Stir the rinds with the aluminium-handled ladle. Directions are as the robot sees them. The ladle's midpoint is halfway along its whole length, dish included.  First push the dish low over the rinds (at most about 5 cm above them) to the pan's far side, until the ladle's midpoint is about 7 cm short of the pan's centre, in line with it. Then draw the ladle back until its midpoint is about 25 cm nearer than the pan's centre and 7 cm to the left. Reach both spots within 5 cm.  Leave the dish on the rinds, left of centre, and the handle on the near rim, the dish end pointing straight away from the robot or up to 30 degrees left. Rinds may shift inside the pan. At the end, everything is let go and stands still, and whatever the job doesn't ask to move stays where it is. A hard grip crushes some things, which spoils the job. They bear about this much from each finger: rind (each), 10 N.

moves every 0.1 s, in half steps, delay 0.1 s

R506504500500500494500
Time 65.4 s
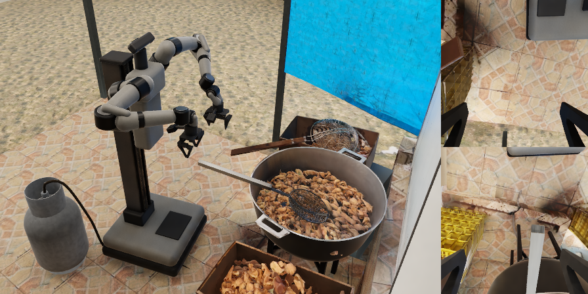C535 R466760609498600500538501593090e390696576 L495780695498600499407498538090e468694767

R513508500498502488500
R525514499496502478500
R534520500495502470500
R547528500495504457500
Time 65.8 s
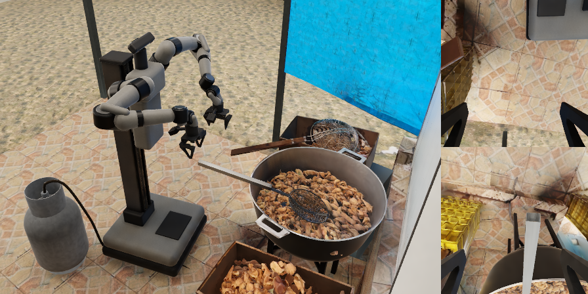C535 R472761609511599498539497592090e389695576 L495780695498600499407498538090e468694767

R554534501494506449500e483456517
R552526498492504450500
R562506494489502448500
R550502496492502456500
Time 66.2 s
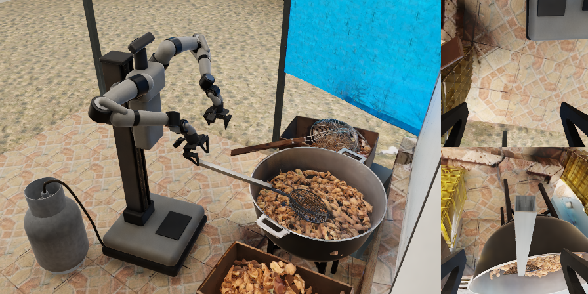C535 R479770609538592494541489591090e386690578 L495780695498600499407498538090e468694767

R531510503496502467500
R518510504499500479500
R514508503500500489500
R506506504
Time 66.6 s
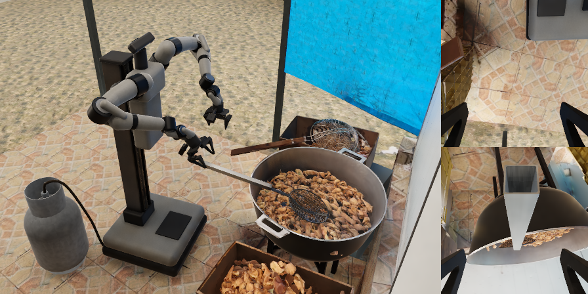C535 R487771608560579489539484591090e385691579 L495780695498600499407498538090e468694767

R503502503
hold
hold
R506510500499500496491
R513518500498500494491
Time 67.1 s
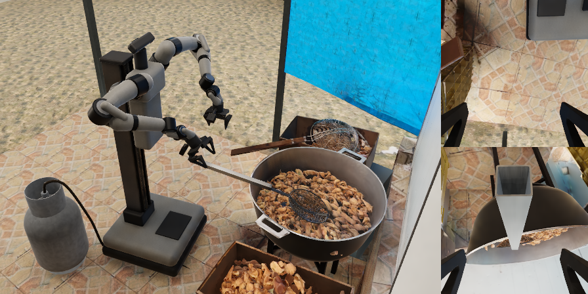C535 R488771608561578489538483591087e386693579 L495780695498600499407498538090e468694767

R517534500498502494487
R523544498497502492492
R520546501498502494486
R514540503499502496491e522526502
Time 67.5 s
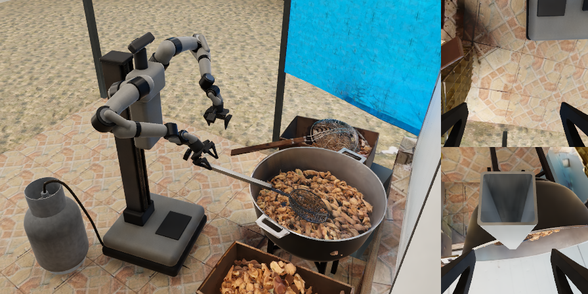C535 R492777608565575487537483591069e388700578 L495780695498600499407498538090e468694767

R511530502499502496486e523510504
R516514498497498497491
R524496495498498494490
R508506499499500498495
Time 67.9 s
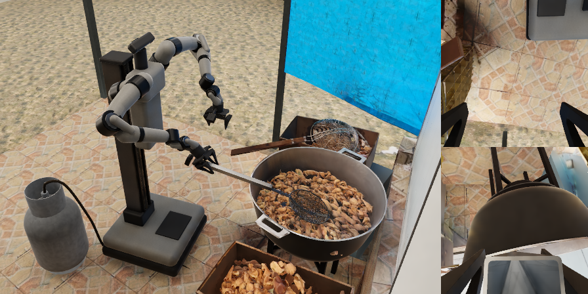C535 R493784609566574486539483591051e392704578 L495780695498600499407498538090e468694767

R503504501500500500460
R500502500500500500460
R499502498500500500469
R499502498500500500480
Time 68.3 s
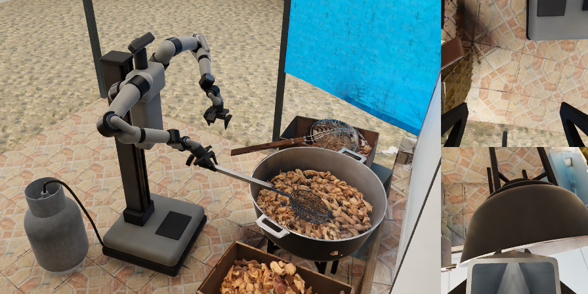C535 R494784609566574486538483591021e392705578 L495780695498600499407498538090e468694767

R499502496500500500480
R499502496500500500480
R499496498
R500488500
R500472500499500498490
R501460502499500496490e500460504
R504458500e500460506
R514458497497500492490
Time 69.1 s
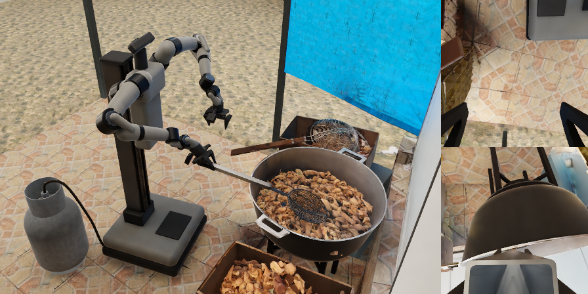C535 R493782609565574486539483591021e392702578 L495780695498600499407498538090e468694767

R516468496497500492490
R514474497495498493490
R516474498497498492490
R516474498497498492490
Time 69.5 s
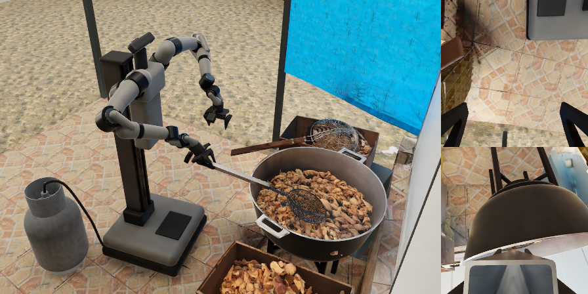C535 R492781609565575486539483590021e392700578 L495780695498600499407498538090e468694767

R516474498497498492490
R517474500497498492490
R515478501497498492490
R511486500
R506494500
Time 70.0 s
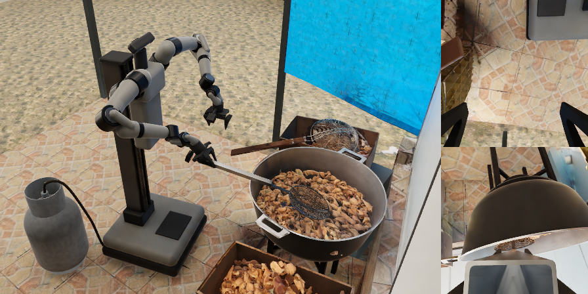C535 R494779609567573485538483591021e392699578 L495780695498600499407498538090e468694767

R502496499
hold
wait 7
R512502498
R522504496500498500490
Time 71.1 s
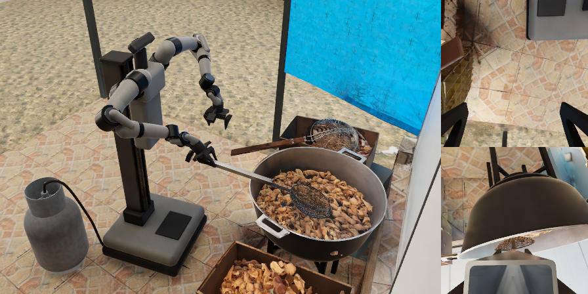C535 R494778609568572485538483591021e392700578 L495780695498600499407498538090e468694767

R545506490499494503490
R564510493500492504490
R581508495501490502490
R590504495501488502490
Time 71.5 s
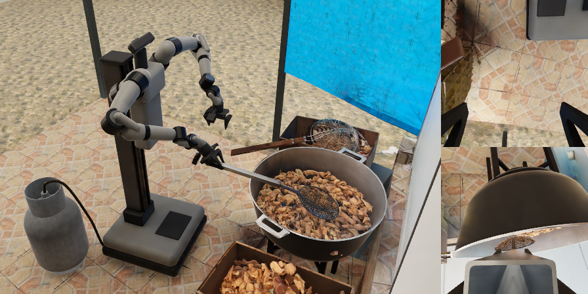C535 R504779605568572486536485592021e398704578 L495780695498600499407498538090e468694767

R590502496501488502490
R590504496501490502490
R581504500503490501490
R573502501501490502490
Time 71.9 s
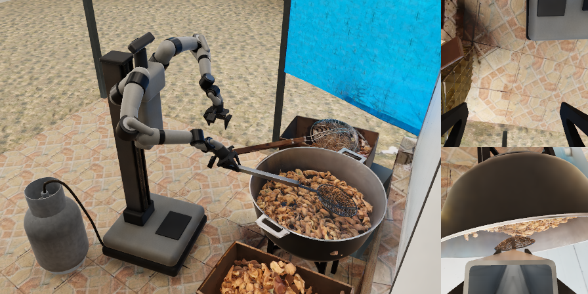C535 R522779601568572490529486595021e410711580 L495780695498600499407498538090e468694767

R553500504501494502490
R536500506501496502490
R517502505
R504502505
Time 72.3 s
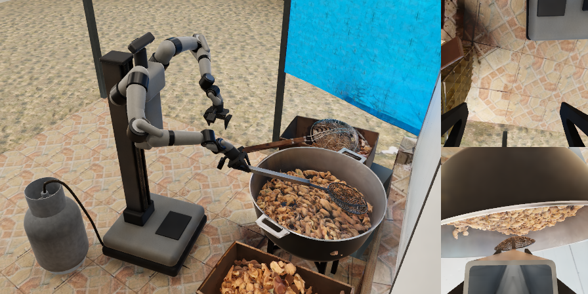C535 R532779601568572492526486596021e418714582 L495780695498600499407498538090e468694767

R490502508
R481502511501496502490
R460502523501494502490
R444504527499492503490
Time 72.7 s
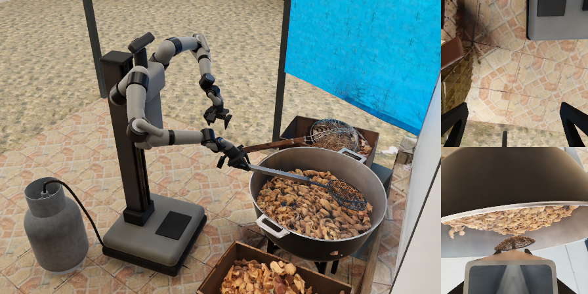C535 R531778602569572494524486596021e418714582 L495780695498600499407498538090e468694767

R430504530500490504490
R423506528498492505490
R422504531497490503490
R424502530497490503490
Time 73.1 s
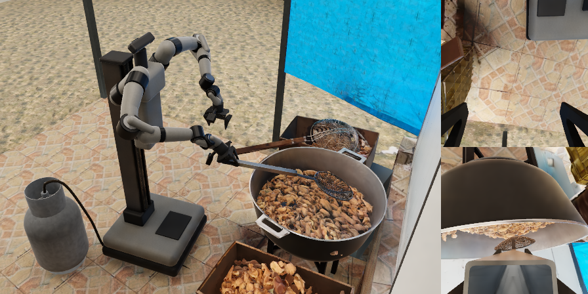C535 R517777610568573499515487598021e408708579 L495780695498600499407498538090e468694767

R429504526497492503490
R433506527499492503490
R441512524499492503490
R446516522500494504490
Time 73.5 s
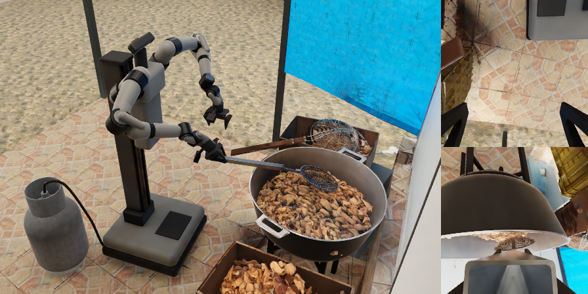C535 R504777616568573502508490599021e400703578 L495780695498600499407498538090e468694767

R456526519500496504490
R463532516501496502490
R474534512
R481532511
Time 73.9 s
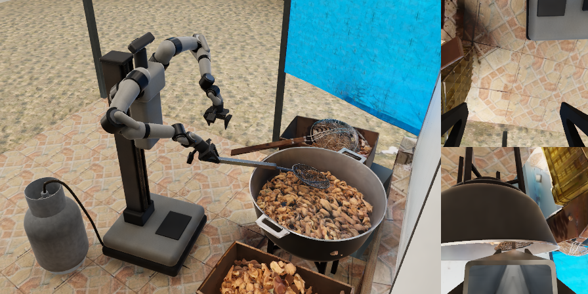C535 R497780619568574504504491600021e396702578 L495780695498600499407498538090e468694767

R488526507
R491522505e510500503
R493518505e510498503
R495510504
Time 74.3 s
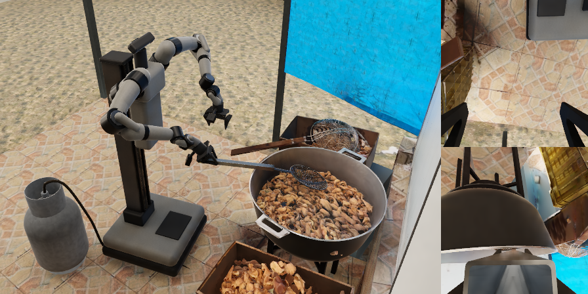C535 R495783620568573504504491599021e396702578 L495780695498600499407498538090e468694767

R496510500
R496510500
R494510500
R494510500
R494510500
R494508500
R494508500
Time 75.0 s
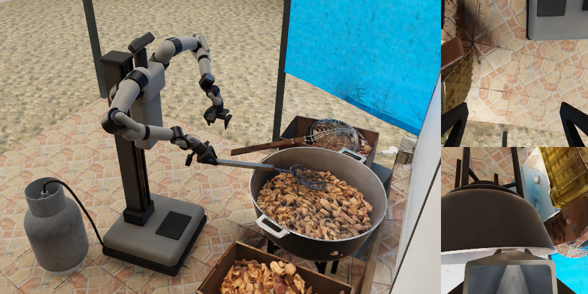C535 R495784620568573504504490599021e397702579 L495780695498600499407498538090e468694767

R496506500
R496506500
R496504501
R496502501
R496504501
R497504499
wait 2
R498502501499498503539
R498502501499498503539
R501500502500500500532
R500500500500500500512
hold
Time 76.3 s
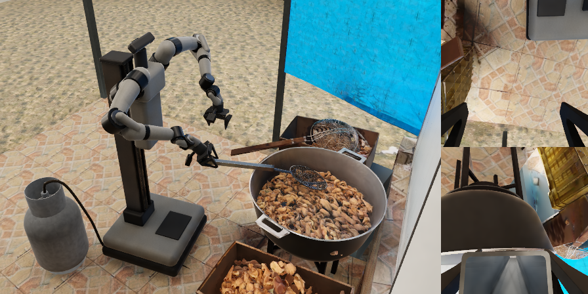C535 R495784621567574505503491600057e397702579 L495780695498600499407498538090e468694767

hold
hold
hold
R496490500500500500532
R491478499500500500532
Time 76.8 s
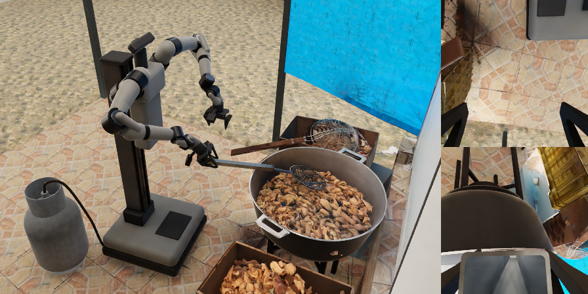C535 R495784621567574505503491600058e397702579 L495780695498600499407498538090e468694767

R483452495500500500519
R474436488
R474432486
R475438490
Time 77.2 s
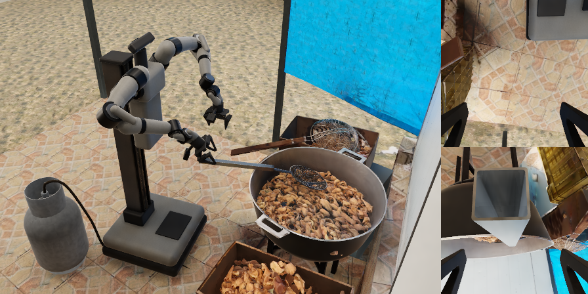C535 R493774620568573505503490599089e393695579 L495780695498600499407498538090e468694767

R480458492
R487472494e486460514
R490488497e495474510
R504488494
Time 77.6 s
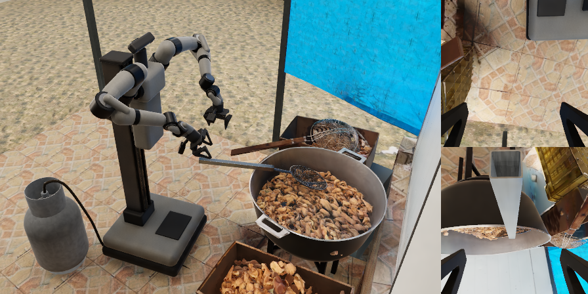C535 R488767620567574505503490599089e388687581 L495780695498600499407498538090e468694767

R509490497
hold
hold
hold
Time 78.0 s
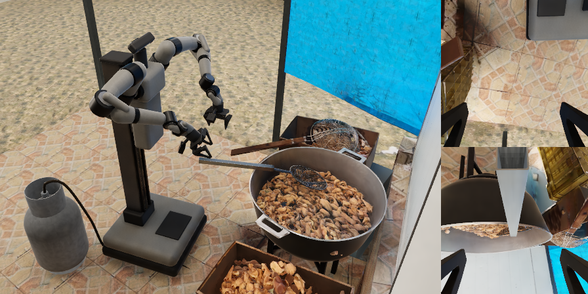C535 R488766619567574504503491600089e387685582 L495780695498600499407498538090e468694767

hold
hold
hold
hold
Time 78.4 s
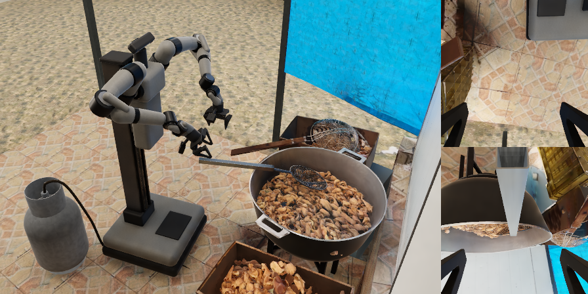C535 R489765619567574505503491600089e387685582 L495780695498600499407498538090e468694767

hold
hold
hold
hold
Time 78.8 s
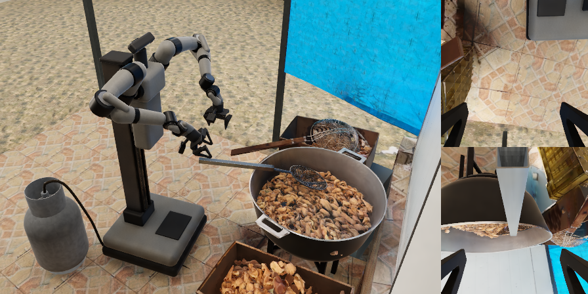C535 R489765619567574505503491600089e387685582 L495780695498600499407498538090e468694767

hold
hold
hold
hold
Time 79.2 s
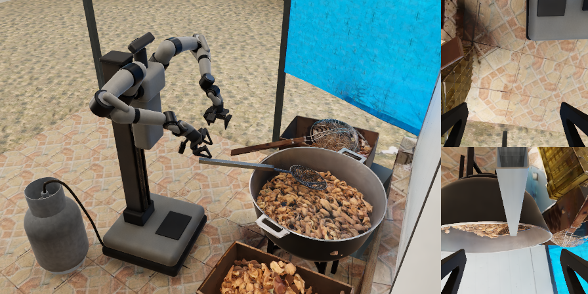C535 R489765619567574505503491600089e387685582 L495780695498600499407498538090e468694767

done
